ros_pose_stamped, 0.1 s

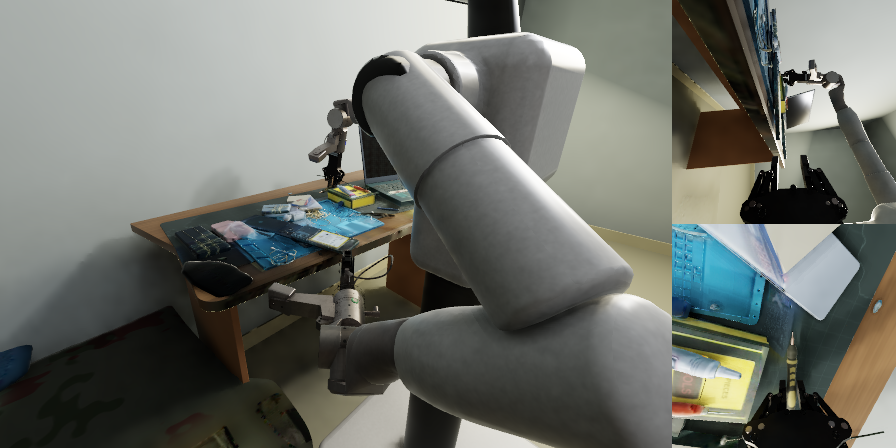R 631 -247 28, 14 3 -99, 97 18 15, 15. L 195 114 24, 71 -71 2, -5 -1 100, 30. Camera -229 549 381, 66 -63 -40, -69 -72 0
right_pose: {position: {x: 0.6313, y: -0.2468, z: 0.0285}, orientation: {x: 0.639, y: 0.766, z: 0.059, w: 0.046}}
right_gripper: {position: 0.0145}
left_pose: {position: {x: 0.1950, y: 0.1137, z: 0.0241}, orientation: {x: 0.651, y: 0.253, z: 0.287, w: 0.656}}
left_gripper: {position: 0.0304}

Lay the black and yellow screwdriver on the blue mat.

right_pose: {position: {x: 0.6287, y: -0.2480, z: 0.0583}, orientation: {x: 0.639, y: 0.765, z: 0.061, w: 0.047}}
right_gripper: {position: 0.0065}
left_pose: {position: {x: 0.1954, y: 0.1141, z: 0.0251}, orientation: {x: 0.650, y: 0.253, z: 0.288, w: 0.656}}
left_gripper: {position: 0.0316}
